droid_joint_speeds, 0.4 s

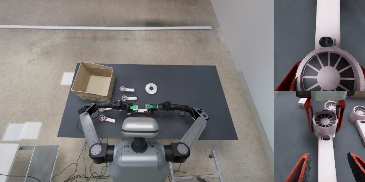R joints 17 130 -56 -5 -30 -25, 346 -66 146, 2 83 -55, 100 -2 0, 49. L joints -17 145 -60 22 54 6, 350 36 88, 0 -57 -82, -100 1 0, 57. Camera 73 28 1246, 39 -2 -92, -1 -100 2

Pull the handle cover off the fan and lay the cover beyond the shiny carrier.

[-0.11, 0.06, -0.09, -0.05, 0.03, -0.05, 0.50, 0.00, 0.00, 0.00, 0.00, 0.00, -0.01, 0.82]
